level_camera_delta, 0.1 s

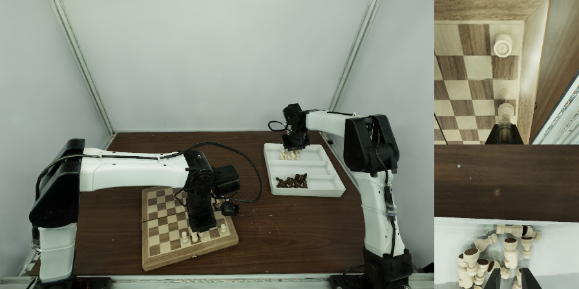R 335 595 705, 19 89 42, 98 -21 0, 22. L -50 571 316, -2 100 -1, 27 0 -96, 11. Camera 656, 0 63 78, 100 1 0

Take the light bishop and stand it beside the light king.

R503513505500500500499 L507510503504500498493
